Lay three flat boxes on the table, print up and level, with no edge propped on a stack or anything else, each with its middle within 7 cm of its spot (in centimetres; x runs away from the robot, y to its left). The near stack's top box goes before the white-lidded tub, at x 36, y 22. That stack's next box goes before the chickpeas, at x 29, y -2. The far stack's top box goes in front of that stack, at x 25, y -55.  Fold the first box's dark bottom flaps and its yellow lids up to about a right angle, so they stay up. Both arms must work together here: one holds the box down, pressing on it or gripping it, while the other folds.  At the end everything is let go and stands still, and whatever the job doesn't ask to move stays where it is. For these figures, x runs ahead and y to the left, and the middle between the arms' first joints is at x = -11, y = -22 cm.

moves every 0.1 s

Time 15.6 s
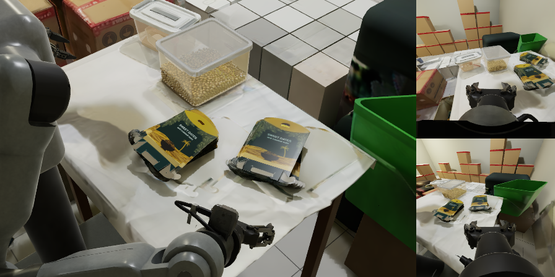C545 R531708395536561571589500455090e416683340 L406703546572561533541502409089e296660454

R501500498498499499500e500496495
R503501494494497496500e500486483
R504502491488493492500e501472468
R503502492484489490500e504457456
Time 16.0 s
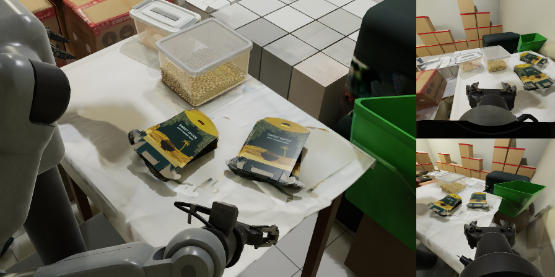C545 R533708392538565566591487461090e417675332 L406703546572561533541502409089e296660454

R500501500483485489500e509444448
R495502511484481489500e516433448
R486505524487478490500e524427452
R476509534492477493500e530425460
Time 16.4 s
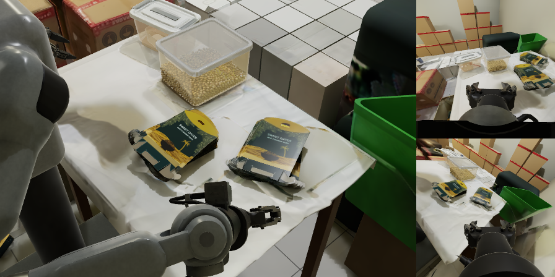C545 R533707398534569563593465488090e424651313 L406703546572561533541502409089e296660454

R465513541496478497500e536429470
R458516542499480500500e538437480
R456515538501483503500e537449488
R461513529502488504500e530463494
